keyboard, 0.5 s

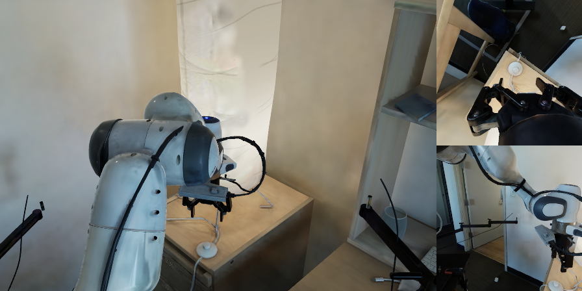R -33 840 1023, 0 100 0, -98 0 21, 87. Camera 986, 0 49 87, 100 0 0

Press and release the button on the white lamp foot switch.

esc
